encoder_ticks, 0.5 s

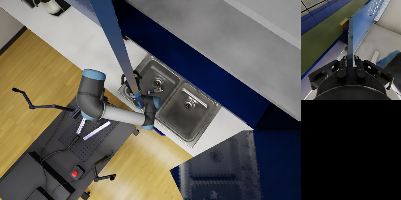R joints -243 -74 109 -325 -58 -55, 358 -123 575, 33 50 80, -84 55 0, 26. Camera 172 -429 1480, 14 11 -98, 61 -79 0
-715,1209,3286,-1651,1384,1426,26

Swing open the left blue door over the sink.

-886,983,3557,-1648,1417,1329,26
